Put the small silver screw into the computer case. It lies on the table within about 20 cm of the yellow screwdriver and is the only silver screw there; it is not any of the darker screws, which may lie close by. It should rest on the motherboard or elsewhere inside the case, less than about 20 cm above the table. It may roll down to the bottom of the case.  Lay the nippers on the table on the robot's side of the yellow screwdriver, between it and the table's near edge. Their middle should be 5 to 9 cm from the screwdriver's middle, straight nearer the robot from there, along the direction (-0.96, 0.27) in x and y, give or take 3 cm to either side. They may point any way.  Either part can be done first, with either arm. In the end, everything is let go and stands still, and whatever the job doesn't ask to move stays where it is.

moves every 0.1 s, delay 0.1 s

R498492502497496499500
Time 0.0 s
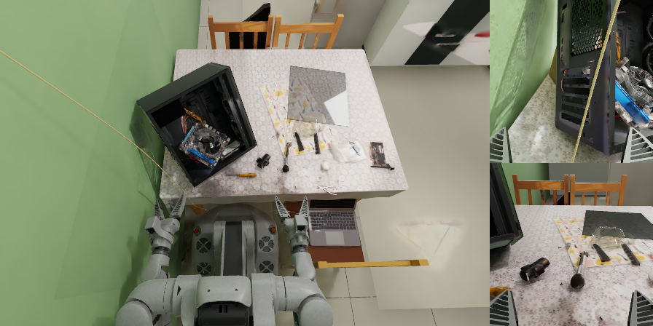C566 R546772328502537593600499498119e523728168 L411769329500536593594469512119e430726165

R497485504494493499500
R496480510492489499500
R498480515491486498500
R500485520490484496500
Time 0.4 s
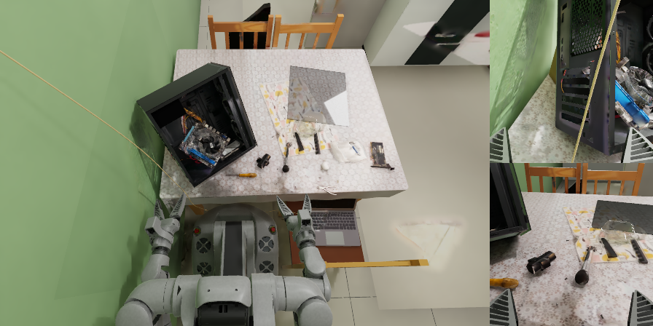C566 R546769330493546589600498509119e534740176 L411769329500536593594469512119e430726165

R506491522488482493500e616552616
R512493526488482493500e630509604
R523497528487481491500e629473589
R530501529486480489500e617448575
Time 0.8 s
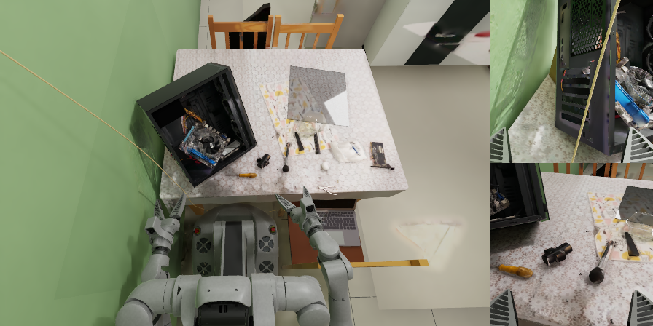C566 R546769335479557579596498527119e565753202 L411769329500536593594469512119e430726165

R532504530487481488500e595433560
R527511526487483490460e568429544
R525517522488485490460
R524521517489486491460
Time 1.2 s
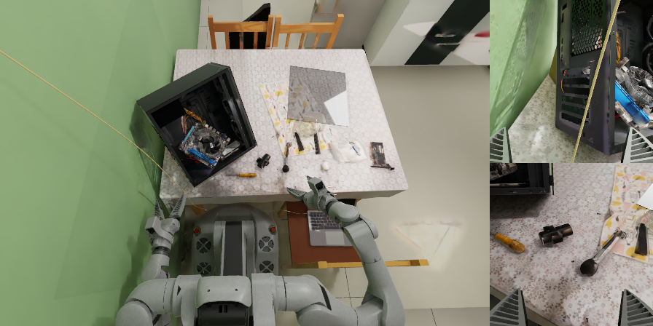C566 R556772346470573562586494550087e597733224 L411769329500536593594469512119e430726165

R523522515489486491460
R524523514489486491465
R524522513489486491489
R525521511489486491500
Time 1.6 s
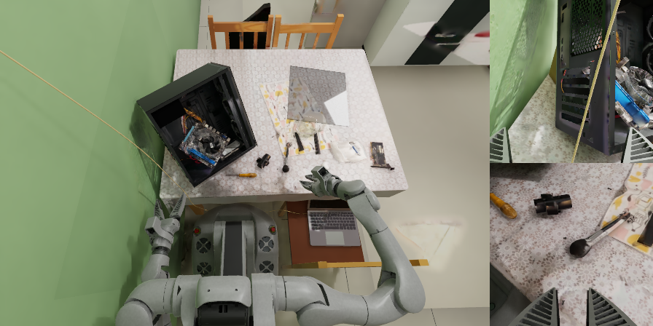C566 R566781352469584544574493566030e605715238 L411769329500536593594469512119e430726165

R526520511490486490500
R528502522494486490500
R529496527495485489500e494515548
R534496527493482487500e491519552
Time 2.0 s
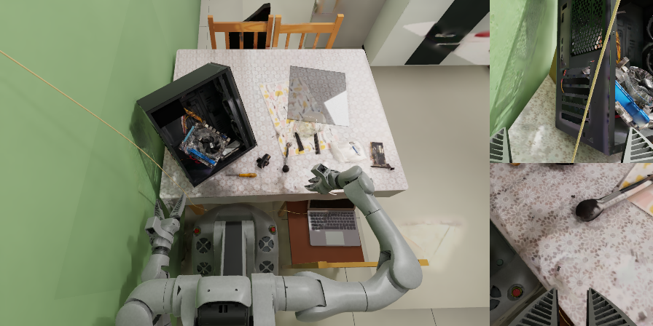C566 R574793350473593525563497578030e605712249 L411769329500536593594469512119e430726165

R536497525492479486500e489513555
R535495522491477484500e492495554
R537493519490476483500e495477551
R540491512491476481500e497465542
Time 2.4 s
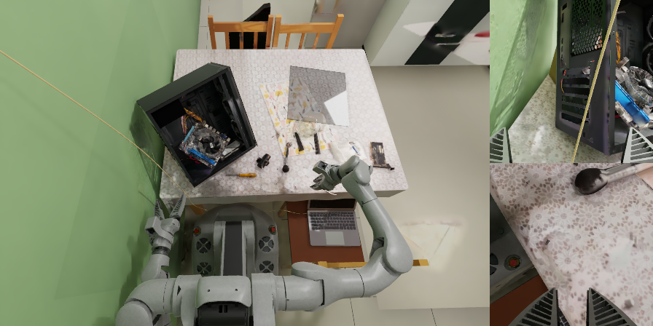C566 R582799351479597513550500586030e603715259 L411769329500536593594469512119e430726165

R543487508492476481500e499460534
R541485506494479483500e500462525
R537486505497483486500e501468515
R530487506500487490500e502476506
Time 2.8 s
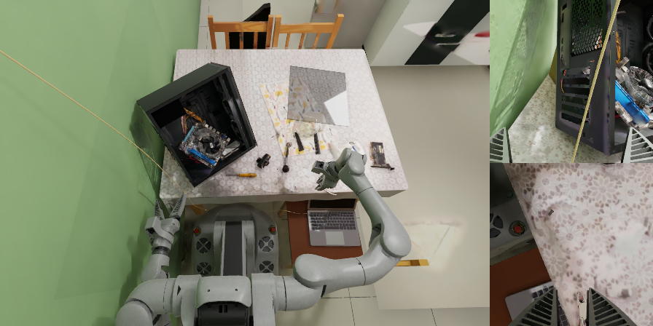C566 R589802350490600501534503594030e603710267 L411769329500536593594469512119e430726165

R520488510503492494500e502484501
R510492511504496498500
R505499505502498499500
R504503500
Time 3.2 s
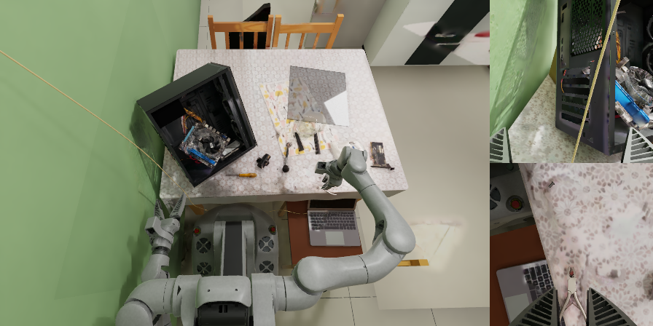C566 R595800351497600501524500597030e603705267 L411769329500536593594469512119e430726165

R505504499501499499500
R505505498
R504506496500498499500
R503506497
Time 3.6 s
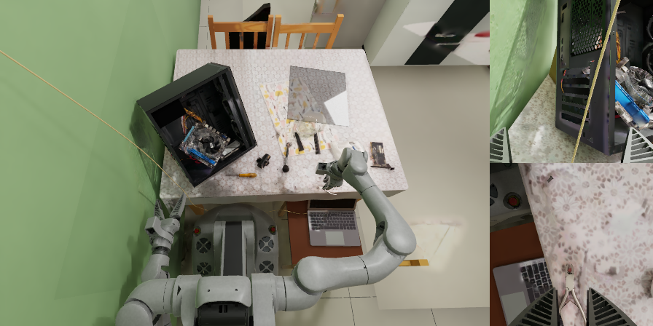C566 R596801351498600502523498597030e604705266 L411769329500536593594469512119e430726165

R502504498
R502502499
R502502499
R502502499
R501502499
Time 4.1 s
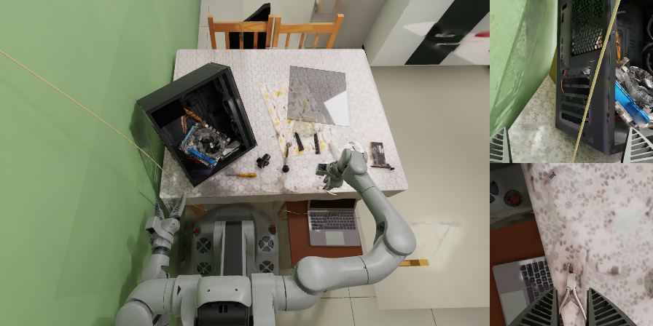C566 R597802351498600502522498598030e604705266 L411769329500536593594469512119e430726165

hold
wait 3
R498507500
R497513501
R497512500
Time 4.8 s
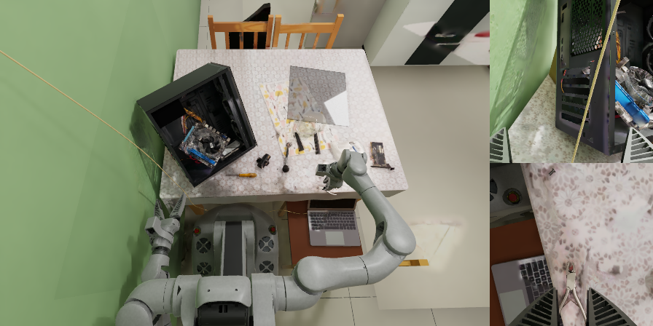C566 R597804351499600502522498598030e604705266 L411769329500536593594469512119e430726165

R495510500
R494510500
R495508499
R497507499
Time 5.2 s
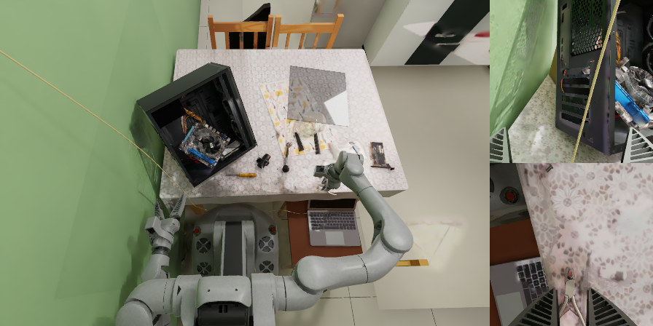C566 R596808351499600502521498598030e603706267 L411769329500536593594469512119e430726165

R497506499
R497505499
R497504499e500495503
R497504499e500494503
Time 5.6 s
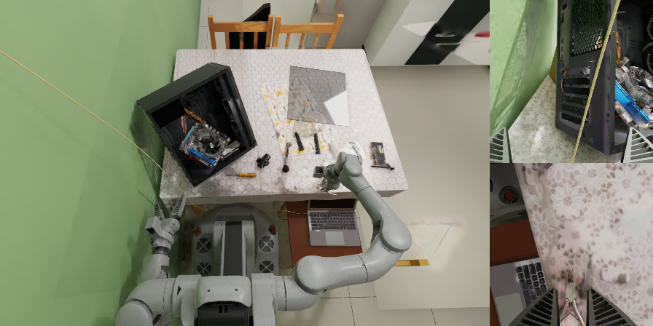C566 R596810351499600502522498598030e603707267 L411769329500536593594469512119e430726165

R500500500500500500500
R500500500
R499497498
R499495500
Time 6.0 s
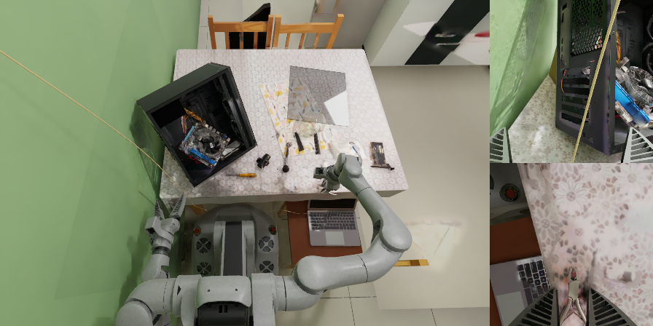C566 R597811350500600501521499598030e603707267 L411769329500536593594469512119e430726165

R498496501
R498496503
R499497503
R499497503
R499498503
R499499503
R499499502
R499499502
R499499502
R499499502
R499499502
hold
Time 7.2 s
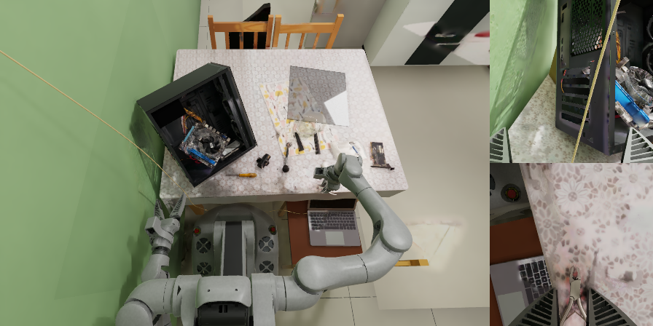C566 R597811350500600501521499598030e603707267 L411769329500536593594469512119e430726165

R500498501
R500496500
R500497499500500500495
R500498499500500500495
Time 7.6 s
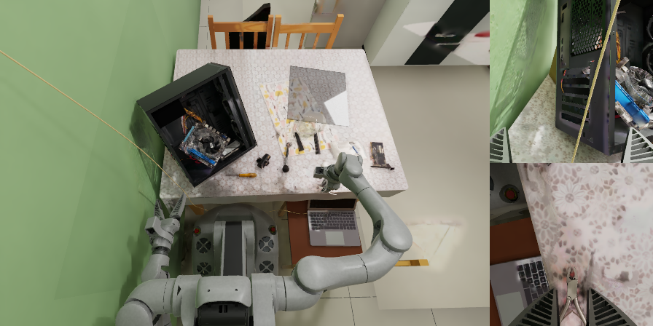C566 R597810351499600502521498598029e603707267 L411769329500536593594469512119e430726165

R500499499499500500490
R500500499499500500490
R500500499500500500490
R500500499500500500492
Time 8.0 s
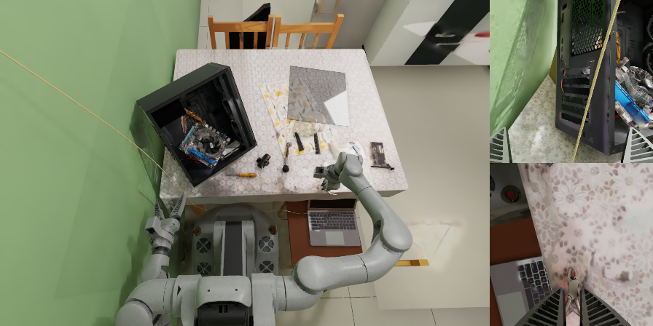C566 R597810350499600501521499598014e603707267 L411769329500536593594469512119e430726165

R501500499500500500494
R501500500500500500495
hold
hold
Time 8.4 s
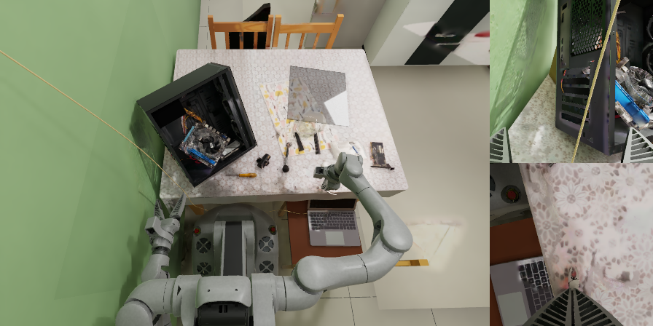C566 R597810350499600502521499598000e603707267 L411769329500536593594469512119e430726165

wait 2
R500495500
R500490500
R500482500
R501477500
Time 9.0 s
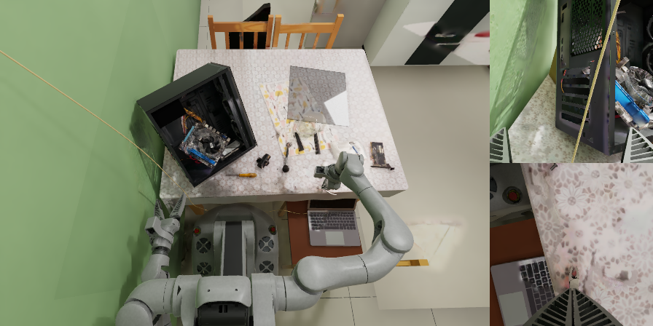C566 R597807350499600501521499598000e603706266 L411769329500536593594469512119e430726165

R501484501
R501494501
hold
hold
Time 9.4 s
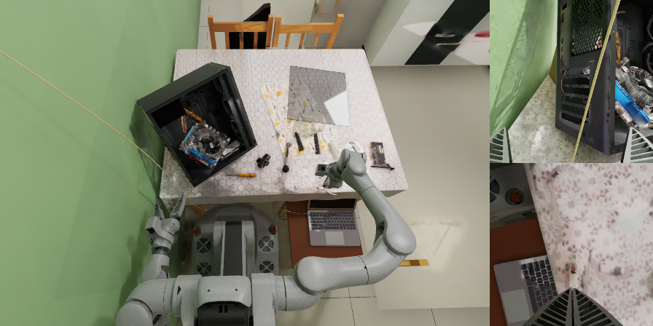C566 R597802350499600502521499598000e604705266 L411769329500536593594469512119e430726165

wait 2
R499504500500500500532
R498508501500500500532
R498513501500500500521
R497516499
R496513497
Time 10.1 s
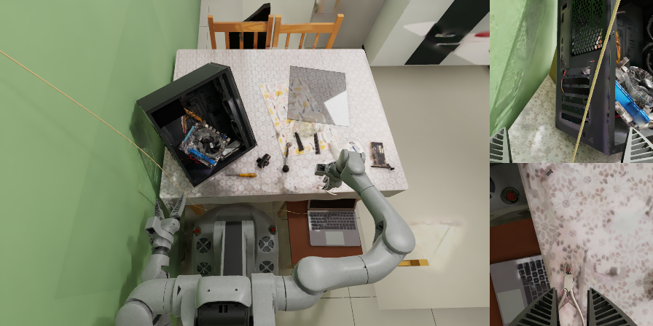C566 R597804352500600503521497598031e603705267 L411769329500536593594469512119e430726165

R496511497
R496511498
R497510498
R497509497
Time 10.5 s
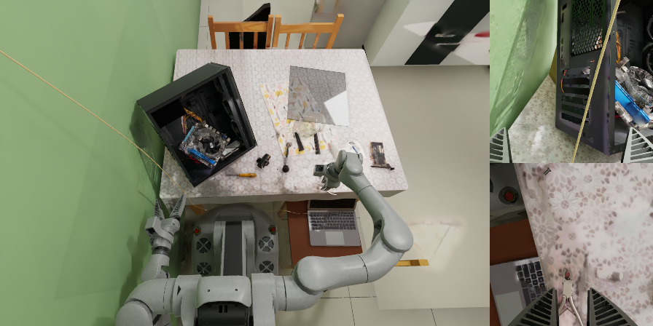C566 R596807352500600503521497598031e603706267 L411769329500536593594469512119e430726165

R498509496e500495501
R498509496e500495501
R498497509
R497501504
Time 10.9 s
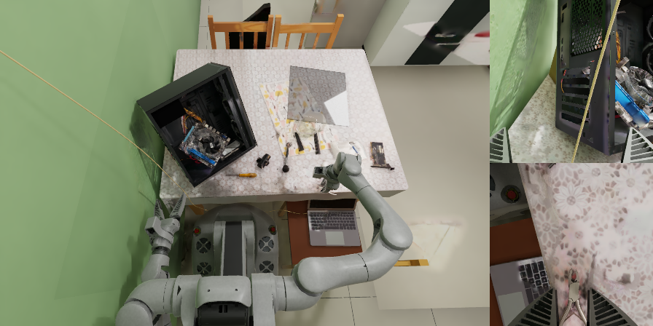C566 R596810351500600501522499598031e603705268 L411769329500536593594469512119e430726165

R497504500
R497504499
R497504498
R498504497
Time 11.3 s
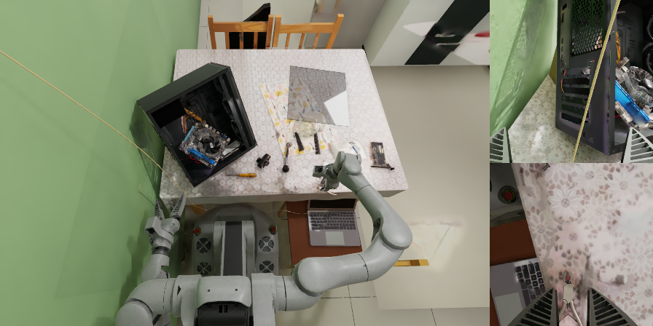C566 R596810352500600502522498598031e603705268 L411769329500536593594469512119e430726165

R498505497
R498504498e500494501
R499503498e500493501
R500500500
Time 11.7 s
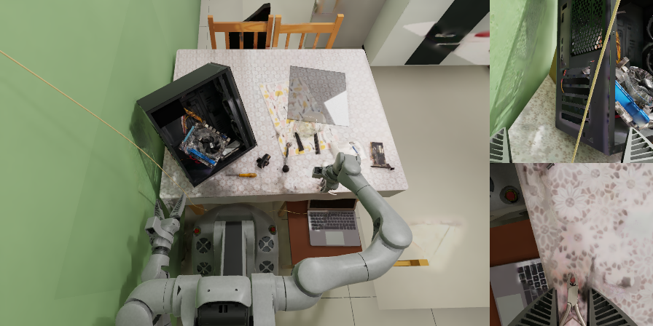C566 R596811351500600501522499598031e603705268 L411769329500536593594469512119e430726165

R500500500
R501502494
R501498498
R501498499
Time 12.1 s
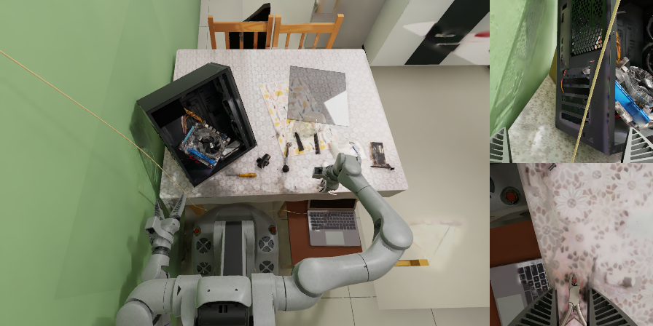C566 R595811350499600502521499598031e603704268 L411769329500536593594469512119e430726165

R501498501
R501498501
R501498501500500499495
R501498501500500499495
R500499502500500500490
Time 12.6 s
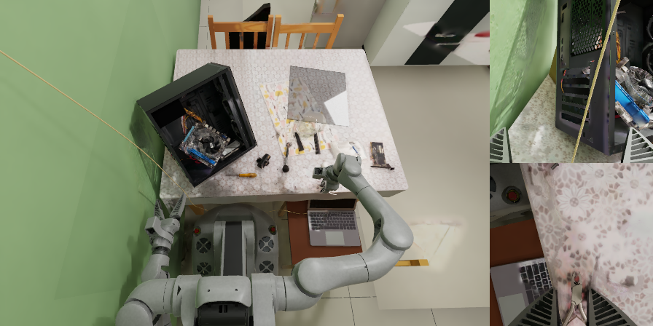C566 R596811350499600501522499598028e603704267 L411769329500536593594469512119e430726165

R500499502500500500490
R500500501500500500490
R500500500500500500492
R500500500500500500493
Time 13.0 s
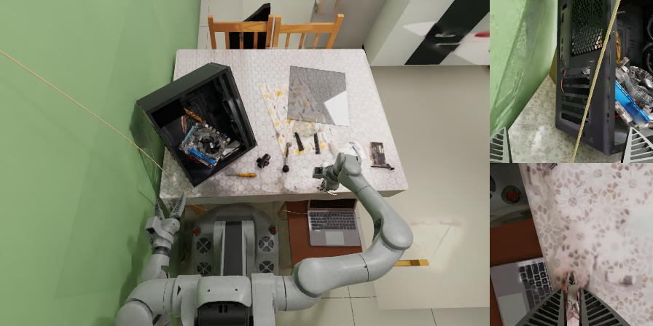C566 R596810350500600501522499598013e603704268 L411769329500536593594469512119e430726165

R500500500500500500495
R500500500500500500495
R500500500500500500495
R500500500500500500495
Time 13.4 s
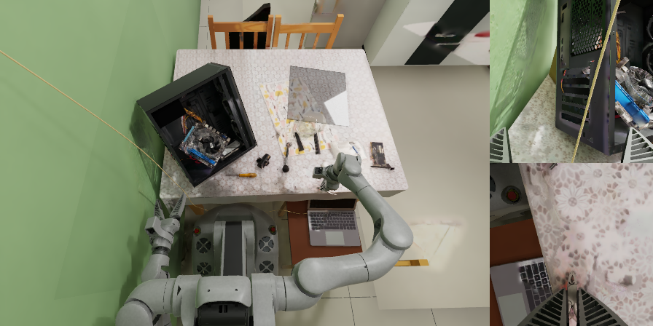C566 R596810350500600501522499598009e603704268 L411769329500536593594469512119e430726165

R500495500500500500505
R500490500
R501482501
R501477501
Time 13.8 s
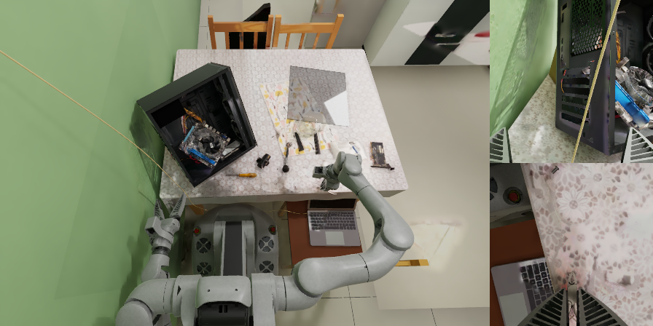C566 R595808350499600501521499598009e603704267 L411769329500536593594469512119e430726165

R501484501
R501494501
hold
hold
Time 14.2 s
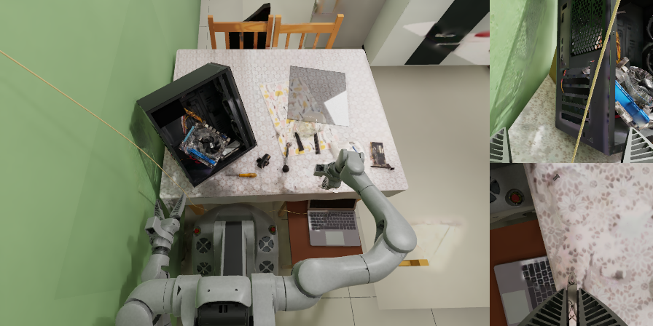C566 R595803350499600501521499598009e604703267 L411769329500536593594469512119e430726165

hold
R490494500
R478488500
R469487501500498500500
R464489502
R464491502500498500500
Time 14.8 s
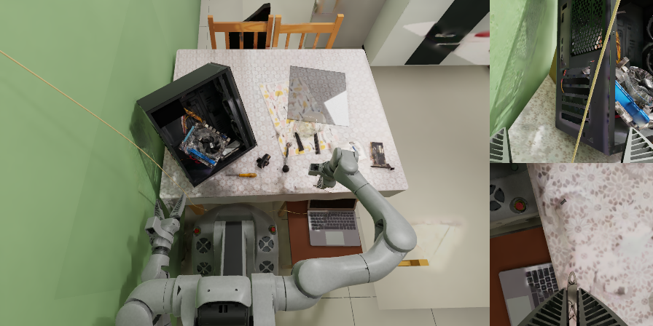C566 R587799350500600501521499598009e603702269 L411769329500536593594469512119e430726165

R462494502500497501500
R460495501
R461496501500498500500e494490518
R462497501500497500500e493489520
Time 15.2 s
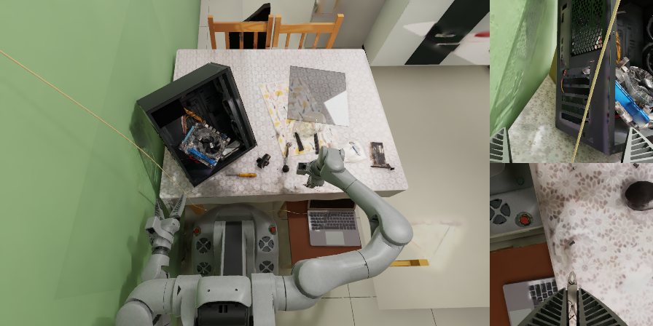C566 R573797350499600500518500598009e601701274 L411769329500536593594469512119e430726165

R461492506501497500500
R462496503
R462499500500498500500
R461501499499497500500
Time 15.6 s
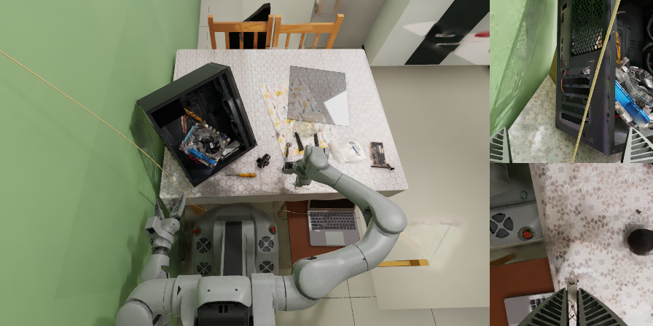C566 R558795352499600502516499599009e598698282 L411769329500536593594469512119e430726165

R461502498499497500500e486493523
R461503498499497500500e485492523
R463500501
R463500501500497500500
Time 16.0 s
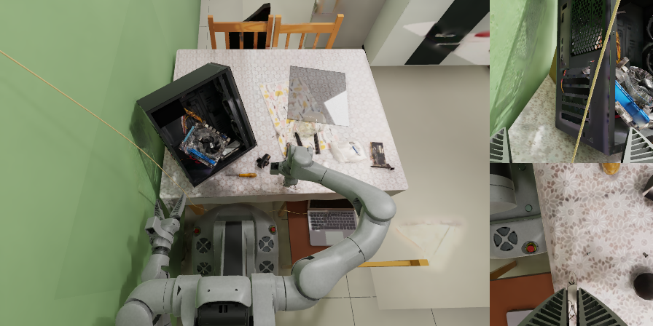C566 R543795351499600501512499599009e592696291 L411769329500536593594469512119e430726165

R463504498
R462506497499498500500
R463506496499497500500e477500522
R462507496499497500500e476500521
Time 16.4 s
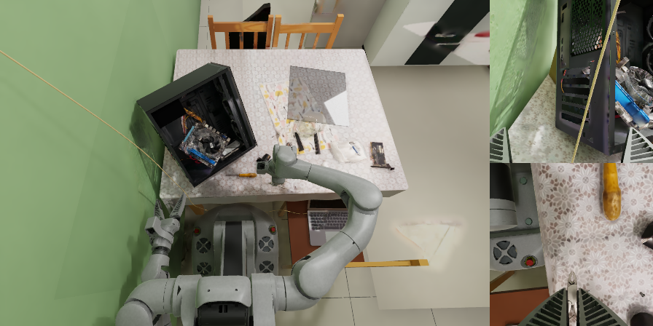C566 R528795352499600501509499600009e584697300 L411769329500536593594469512119e430726165

R463505500
R463505500499498500500
R463509496499497500500
R462509496
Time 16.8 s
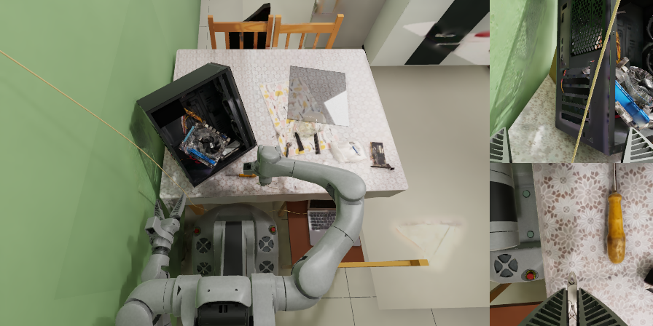C566 R514796353499600502506498600009e574698307 L411769329500536593594469512119e430726165

R463510495498498500500
R463512495e468504514
R464511496499498500500e469503513
R470510499
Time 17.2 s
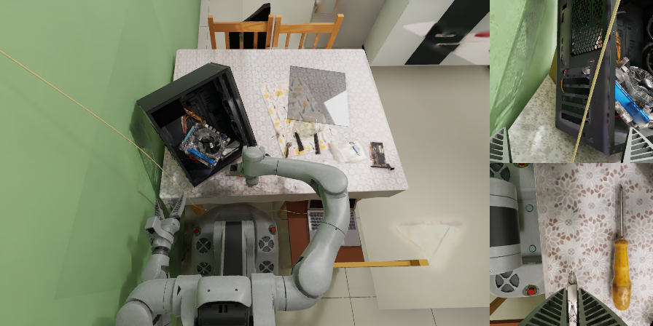C566 R499799353498600501504499600009e562701313 L411769329500536593594469512119e430726165

R478509497499498500500
R482510495
R485510496
R487510497e487498504
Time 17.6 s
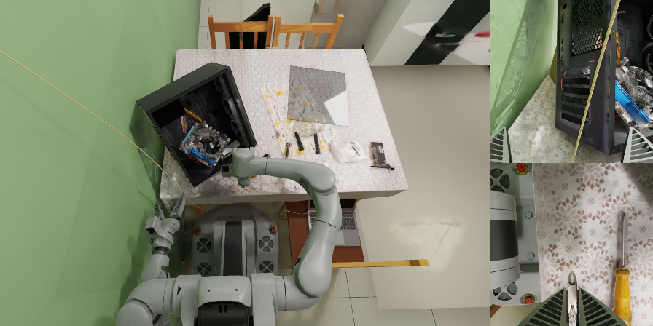C566 R491801353499600501502499600009e555702315 L411769329500536593594469512119e430726165

R489509498e489495504
R491505501
R493504500
R495505498
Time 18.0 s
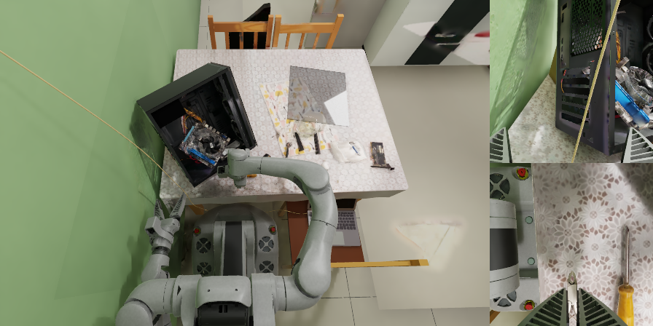C566 R487803353499600501502499600009e551701316 L411769329500536593594469512119e430726165

R495506497e494493502
R495507496e494491502
R494502502501499500505
R496502501
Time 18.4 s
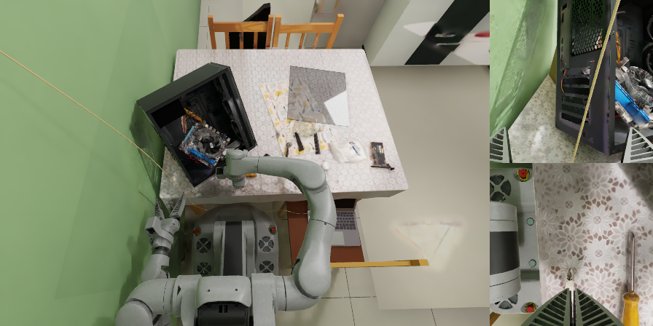C566 R485805352499600500502500600002e549700317 L411769329500536593594469512119e430726165

R499503499500499500505
R500500500
R500500500
hold
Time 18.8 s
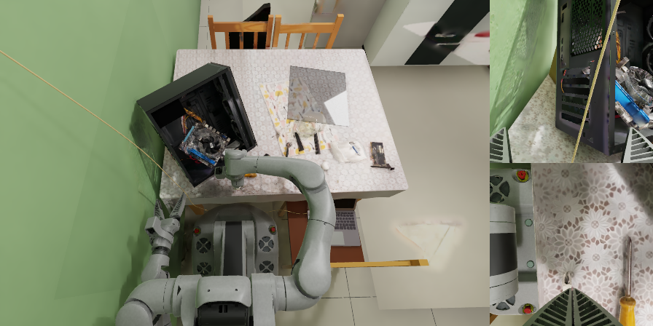C566 R484805353498600501501499600000e548699317 L411769329500536593594469512119e430726165

R500502498
R500502498
R502504497500500500536
R503507495500500500536
R504510493499501500522
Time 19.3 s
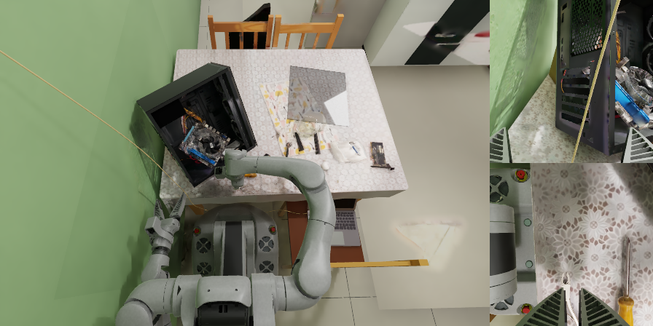C566 R484805353498600502501498600023e548699317 L411769329500536593594469512119e430726165

R504511493e502497500
R502507495e501491501
R499503502
R498504502
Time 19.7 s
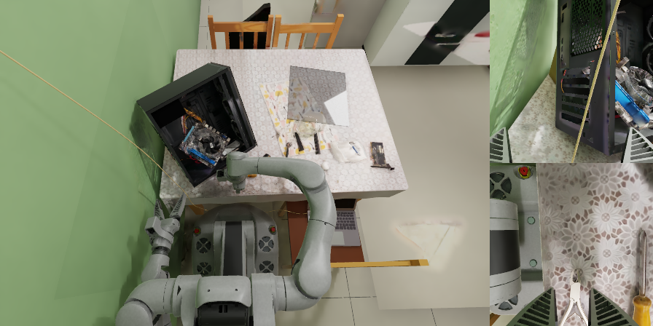C566 R486809351499600501502500600034e549699317 L411769329500536593594469512119e430726165

R500505499
R500506498e498493501
R500507498e497491501
R498501504
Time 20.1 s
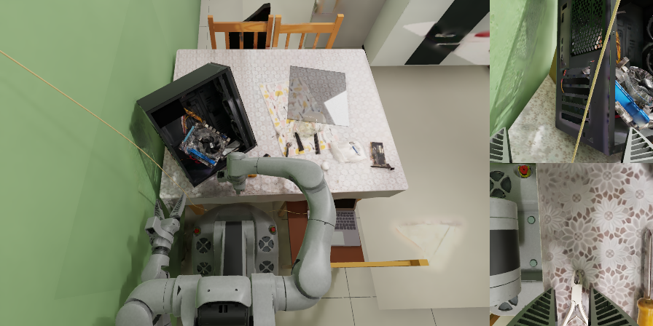C566 R486811350499600500502500600034e549698317 L411769329500536593594469512119e430726165

R499501502
R500503500
R500503499e498492501
R500503499e497490501
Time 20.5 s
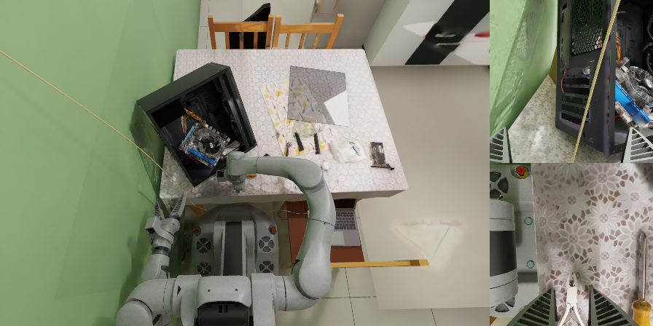C566 R486811351498600501502499600034e548696318 L411769329500536593594469512119e430726165

hold
R499502500
R500503499
R500503499
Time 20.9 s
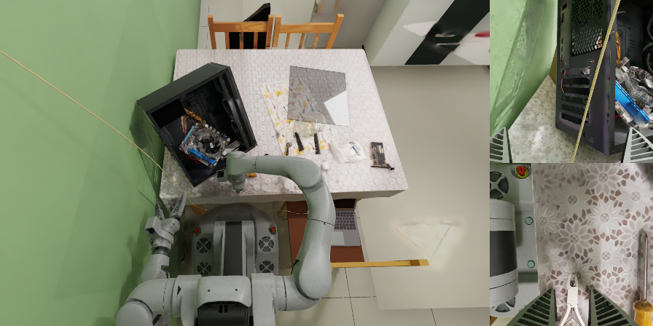C566 R486811351499600501502499600034e547694318 L411769329500536593594469512119e430726165

R500503500e498495501
R500503500e498495501
R499503500
R500503499
R500503499
